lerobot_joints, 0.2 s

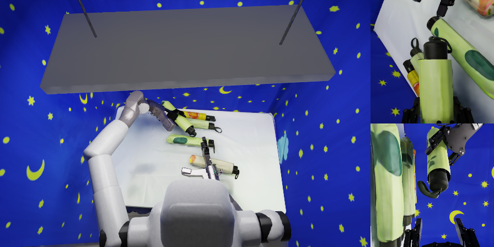R joints -18 22 -37 -112 -82 34 -4, 418 -92 126, 99 11 -4, 4 -5 100, 57. L joints -88 20 113 -45 -24 -47 -44, 555 21 129, 0 -67 -74, -50 64 -58, 55. Camera -12 22 1142, 47 -2 -88, -6 -100 -1
{"right_j1.pos": -18.0, "right_j2.pos": 22.0, "right_j3.pos": -36.8, "right_j4.pos": -112.4, "right_j5.pos": -81.8, "right_j6.pos": 33.7, "right_j7.pos": -4.1, "right_grip.pos": 81, "left_j1.pos": -87.6, "left_j2.pos": 19.5, "left_j3.pos": 112.7, "left_j4.pos": -44.6, "left_j5.pos": -23.6, "left_j6.pos": -47.3, "left_j7.pos": -44.2, "left_grip.pos": 78}

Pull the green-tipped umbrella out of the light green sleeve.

{"right_j1.pos": -13.2, "right_j2.pos": 17.8, "right_j3.pos": -39.5, "right_j4.pos": -106.7, "right_j5.pos": -86.5, "right_j6.pos": 35.9, "right_j7.pos": -3.6, "right_grip.pos": 80, "left_j1.pos": -87.6, "left_j2.pos": 19.5, "left_j3.pos": 112.7, "left_j4.pos": -44.6, "left_j5.pos": -23.6, "left_j6.pos": -47.3, "left_j7.pos": -44.2, "left_grip.pos": 59}
